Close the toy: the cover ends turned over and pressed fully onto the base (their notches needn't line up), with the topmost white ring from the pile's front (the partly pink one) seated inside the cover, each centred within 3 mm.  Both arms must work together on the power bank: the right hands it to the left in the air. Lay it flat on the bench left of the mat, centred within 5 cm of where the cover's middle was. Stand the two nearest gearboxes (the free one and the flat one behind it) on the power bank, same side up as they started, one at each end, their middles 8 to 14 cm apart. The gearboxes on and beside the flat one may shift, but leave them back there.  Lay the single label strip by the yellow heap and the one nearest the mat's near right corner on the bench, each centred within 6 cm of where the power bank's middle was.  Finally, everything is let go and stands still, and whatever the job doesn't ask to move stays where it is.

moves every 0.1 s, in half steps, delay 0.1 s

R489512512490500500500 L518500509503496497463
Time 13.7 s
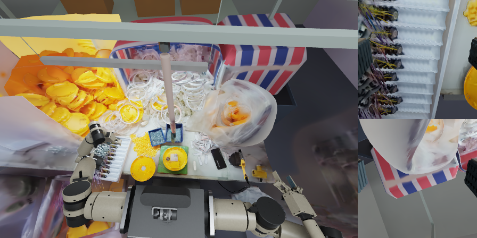C561 R622695281504542591408466520076e659707195 L380771344500600500600500494077e350735311

R476526525480498501500 L536498519509492495463
R462550545462498500500 L562496534515486493472e507486512
R446566560448498499500 L585496547520480489491e514484517
R441578564439498498500 L593496550522478489500
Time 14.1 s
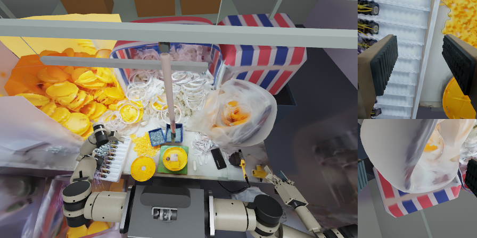C561 R614702289502559581408469525076e652688191 L391771350504600509600496503040e353735313

R439580568438498500500 L604496554524478488500
R437580565439498498500 L607494555524478488500
R433578563440496500500 L606494553524478488500e564508515
R419574556443496506500 L607494555524478488500e566510511
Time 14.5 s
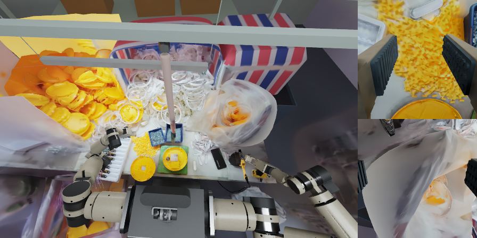C561 R599718304500589546408483534076e634641213 L414770362509595529597485519039e365737317

R410566548448496509500 L604496554524478488500
R400560538453494512500 L606496553524476485500
R390556530457496517500 L607494555523476487500
R388546515465498521500 L603494553522478489500
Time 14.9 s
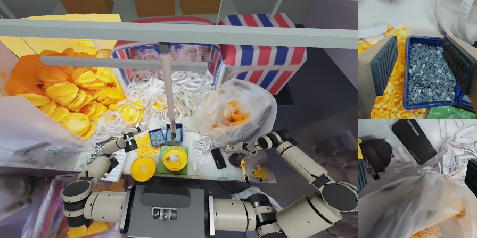C561 R578732314490599509408488536076e620632255 L437769375511587548590470533040e381739318

R380540505469498525500 L603494553524478488500e602520479
R381528494477498529500 L585496541520482489500e592522471
R379522485483500530500 L572498531514486491500
R377520479486502530500 L550498523511490494500
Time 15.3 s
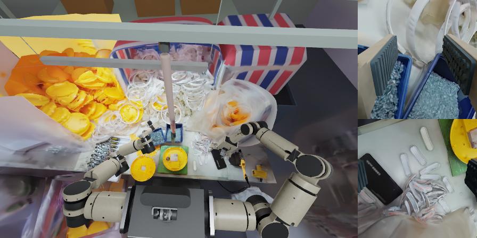C561 R552739315470595489411476539076e614639277 L457768386509577563581457541040e400742315

R379518478486502530500 L531498513507494496500
R377516477484502531500 L515498506e525508487
R379516478487502531500 L504498502e517512486
R380518477486502530500
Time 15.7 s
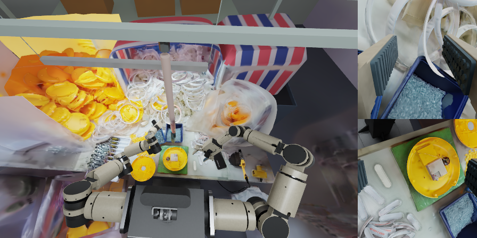C561 R524742311448583481420460544076e611649290 L462767389508574567578454542040e406742313

R380516474486502530500
R379516475487502531500
R383516477486500530500
R400514479488500526500
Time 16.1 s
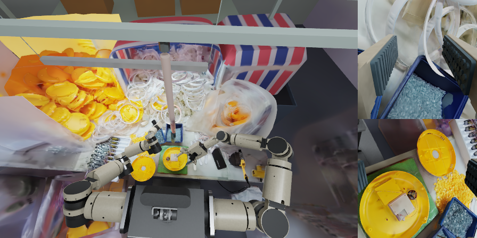C561 R497746306430566474432447550076e607664303 L462768389508574567578454542040e407743312

R415512482489502522500
R440508487491502515500e486572527 Le509506492
R464506491495500509500e494552518 Le509508492
R483502496
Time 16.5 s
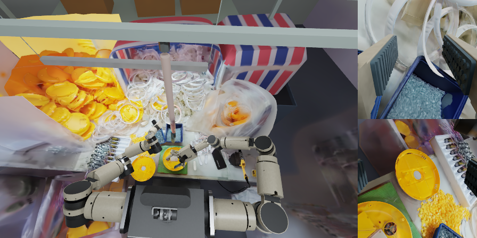C561 R481748303421554471440441554076e603680310 L463767389508574567578453542040e408743311

hold
hold
hold
hold
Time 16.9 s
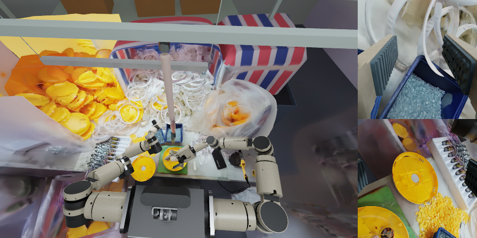C561 R480748303420553471441441555076e602683311 L463767389508574567578453542040e408743311

hold
hold
L505512509498498501488
L511526520498498501488
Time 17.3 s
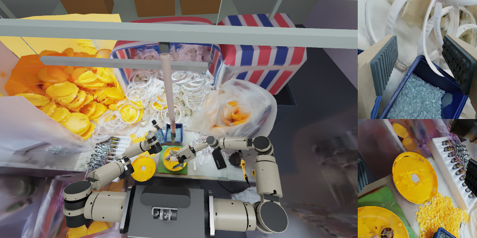C561 R480748303420553471441441555076e602683311 L463768389508574567578454542038e408743311

L518538532498498501492
L522548539497496503500
L514542533
L506532529
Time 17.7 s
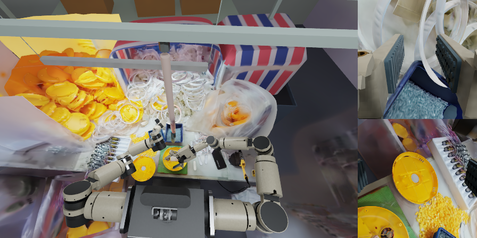C561 R480748303420553471441441555076e602683311 L467777396506575566578456544028e412740311

L501524523
L500520516
L502510509
hold
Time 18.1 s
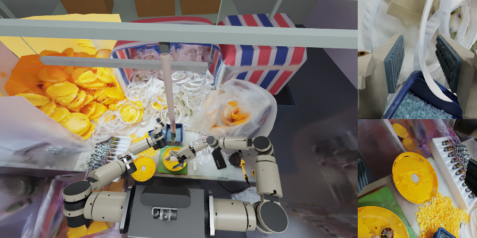C561 R480748303420553471441441555076e602683311 L467782401505575566578456545028e413739312

L500500500500500500472
L500500500500500500472
L500500500500500500483
hold
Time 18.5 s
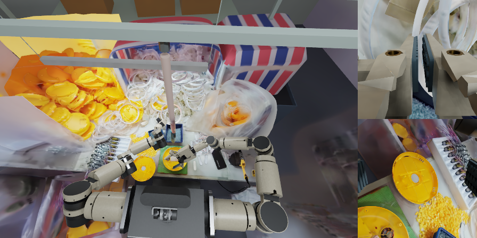C561 R480748303420553471441441555076e602683311 L467782401505575566578456545004e413739312

hold
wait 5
L501484489
L501468479
L480464470492506499497
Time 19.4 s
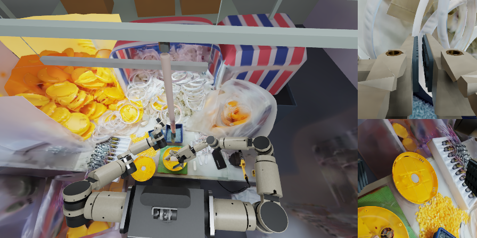C561 R480748303420553471441441555076e602683311 L467780399505575565578456545004e412739312

L460466463483512498497
L430466456475518495497
L407468447465524492497
L400472445465534495497e403482530
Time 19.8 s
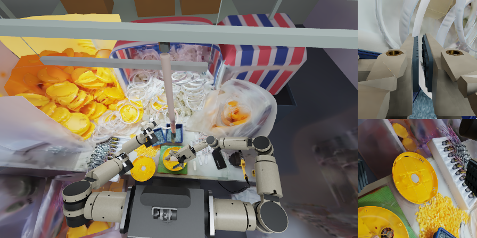C561 R480748303420553471441441555076e602683311 L455773389514585550583462542003e402739315

L399478443468540495497e399476526
L404488449476544496497
L416498448481550495497
L423506447483554498497
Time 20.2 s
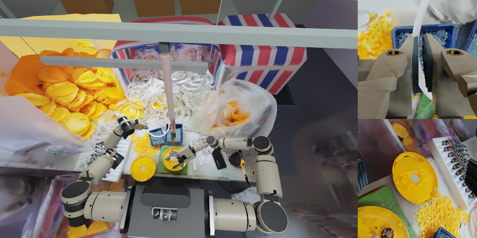C561 R480748303420553471441441555076e602683311 L435770376529593521593467519004e383736319

L430510449486554499497
L445514449489556499497
L454516450490558498497
L469516453493558498497
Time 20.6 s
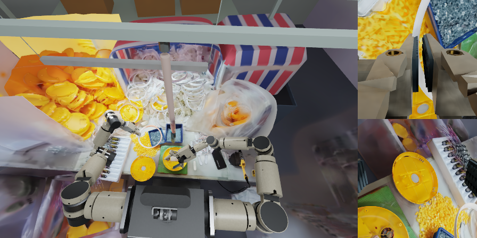C561 R480748303420553471441441555076e602683311 L422773363534594496591466479004e371733319

L480516454494558499497
L494516455496558501497
L507518458497558500497
L518520459497560500497
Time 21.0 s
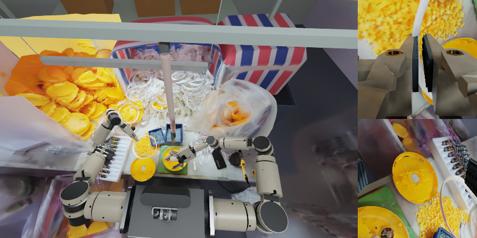C561 R480748303420553471441441555076e602683311 L418776353529593477572463441004e370730320

L524520460500560500497
L528518462500558500497
L529518460500560500497
L532518461501560502497
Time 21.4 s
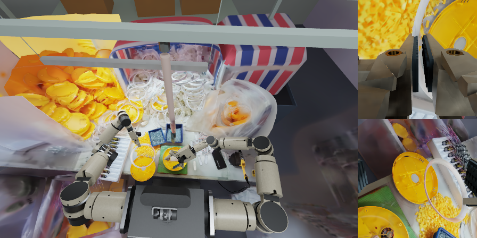C561 R480748303420553471441441555076e602683311 L424781343515593466537463415004e377729322

L534520462501558502497
L535520461500560500497
L537520460500562500497
L541520461500560500497
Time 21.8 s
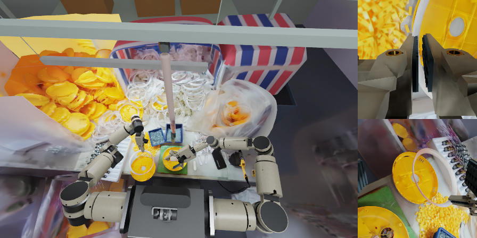C561 R480748303420553471441441555076e602683311 L431785335497593463493463407004e389729322

L541520461500560500497
L538518464500556500497
L536518465501552502497
L527512476501536502497e547516482
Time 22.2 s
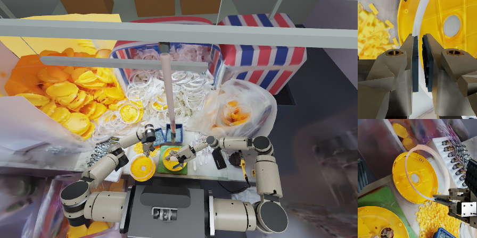C561 R480748303420553471441441555076e602683311 L439790326481593468453463420004e400730320

L519508485500522500497e534518482
L511504491499510498497
hold
hold
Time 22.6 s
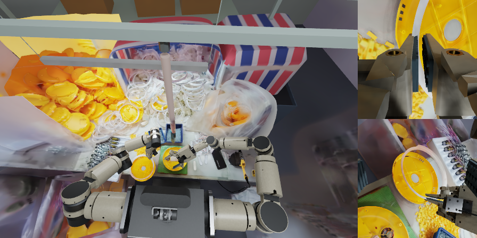C561 R480748303420553471441441555076e602683311 L442791324477593471441463428004e406732318

hold
L500512500507500496497
L500524500512500493497
L499524498509500495497
L499522498e500530484
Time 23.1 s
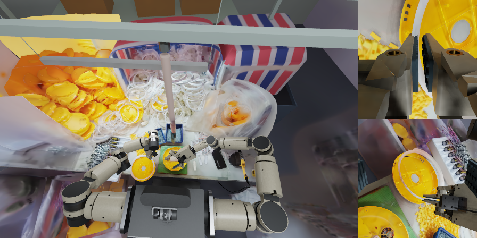C561 R480748303420553471441441555076e602683311 L443794324480595477440469426004e404736317

L500518500e507528484
L503516497
L500508500
hold
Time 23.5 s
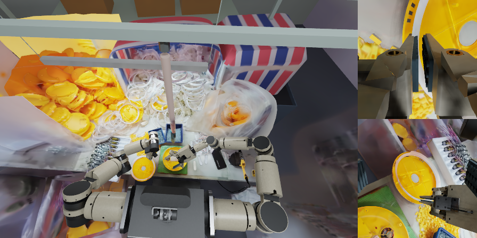C561 R480748303420553471441441555076e602683311 L443798324480595478440470426004e404740315

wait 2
L500502500
L500504500
hold
L500504500
L500504500e505514491
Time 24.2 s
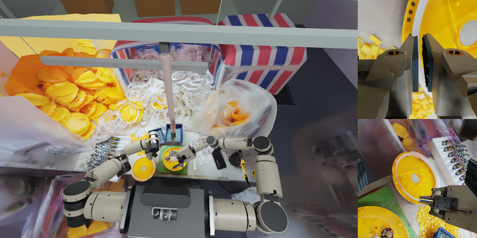C561 R480748303420553471441441555076e602683311 L443798324480595478440470426004e404740314

L500504500e505516488
L503504497
L502504499
L500504500
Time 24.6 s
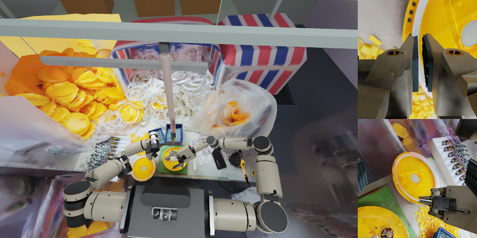C561 R480748303420553471441441555076e602683311 L442799324480595478440470426004e405742313

L500504500
hold
hold
hold
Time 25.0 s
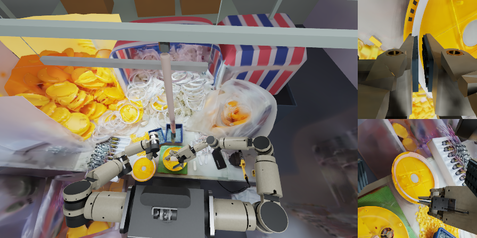C561 R480748303420553471441441555076e602683311 L443800324480595478440470426004e405742313

hold
L500502500
L500504500
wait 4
L499500498502500499514
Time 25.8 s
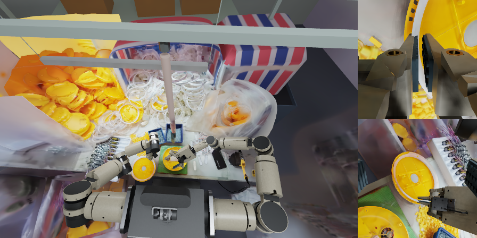C561 R480748303420553471441441555076e602683311 L443800324480595478440470426004e405742313

L499500498502500499506
hold
hold
L503480503
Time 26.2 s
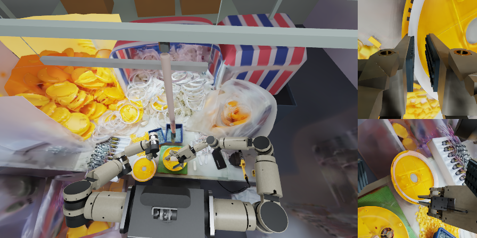C561 R480748303420553471441441555076e602683311 L442800324481596478440471426009e405742313

L506460508
L496456529512514498531
L483458548523526497531
L465472568539542497521
